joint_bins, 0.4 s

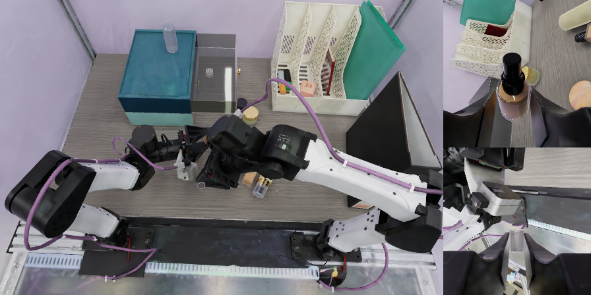R joints 68 83 84 -55 3 83, 110 50 239, 25 53 -81, -19 -79 -58, 18. L joints -27 82 20 59 50 65, 272 50 158, 24 -97 -4, -47 -8 -88, 37. Camera -128 7 834, 48 1 -88, 4 -100 1

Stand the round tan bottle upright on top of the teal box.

128 128 129 128 128 128 0 128 128 129 127 128 128 0
